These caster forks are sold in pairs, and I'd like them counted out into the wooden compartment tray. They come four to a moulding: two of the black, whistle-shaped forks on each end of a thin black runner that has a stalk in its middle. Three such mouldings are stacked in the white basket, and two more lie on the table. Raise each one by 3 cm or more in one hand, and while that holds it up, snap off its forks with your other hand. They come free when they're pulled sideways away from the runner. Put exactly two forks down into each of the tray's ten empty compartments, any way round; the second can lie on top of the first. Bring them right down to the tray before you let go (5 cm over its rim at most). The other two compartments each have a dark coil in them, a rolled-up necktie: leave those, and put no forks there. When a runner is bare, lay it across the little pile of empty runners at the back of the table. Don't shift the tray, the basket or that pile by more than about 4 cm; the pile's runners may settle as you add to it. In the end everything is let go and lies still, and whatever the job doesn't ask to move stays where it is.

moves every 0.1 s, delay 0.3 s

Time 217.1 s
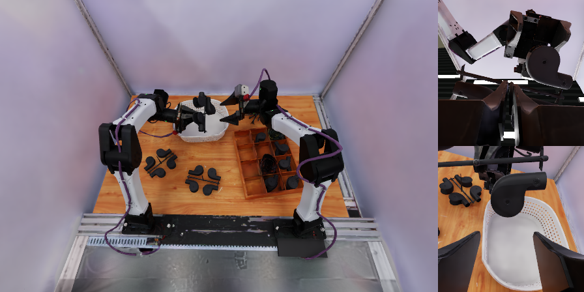C559 R498654383400506504502471596067 L479648372598519490512489599004

R498501501 L500501500
R499501501
hold
hold
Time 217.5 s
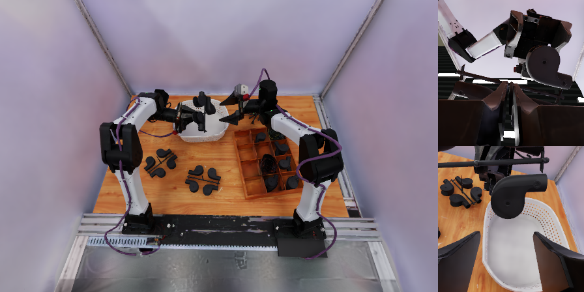C559 R497653383400505503502472596067 L479648372598518490512491599004

hold
hold
hold
hold
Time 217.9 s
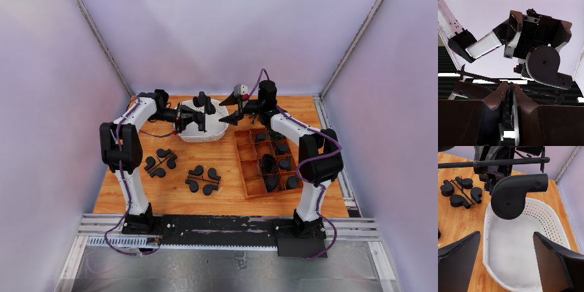C559 R497653383400505504502472596067 L479648372598518490512491599004

R493496500501500500500
R487494499502500500500
R485493499
R484491499503500500500
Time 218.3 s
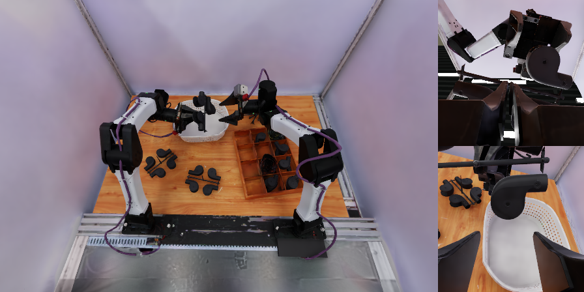C559 R497654383400505504502472596067 L479648372598518490512492599004

R487488502504500500500
R490486504504500500500
R490485504504500500500
R490487503504500500500
